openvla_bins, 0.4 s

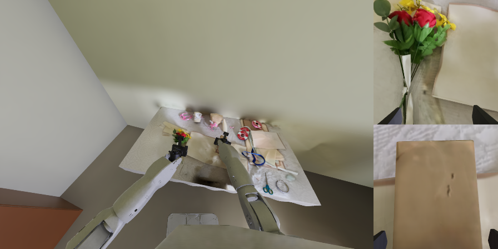R 332 178 986, 26 17 95, 89 34 -30, 89. L -41 176 801, 13 -5 99, 98 13 -12, 62. Base. Camera 909, 0 -66 -75

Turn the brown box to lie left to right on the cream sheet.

129 131 134 128 129 128 239 128 128 128 128 128 128 179 128 128 128
